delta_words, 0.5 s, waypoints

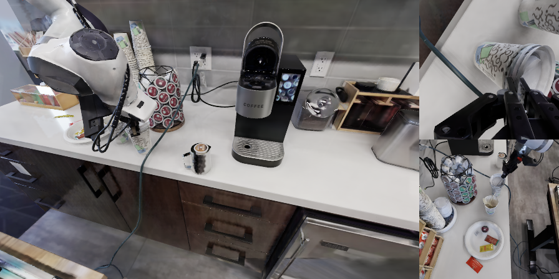R -262 328 506, -19 83 52, -34 -55 76, 10. Camera 473, 0 60 80, 100 1 0

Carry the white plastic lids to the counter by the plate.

R left 1 up 35 near 4 tipaway 0 close 1
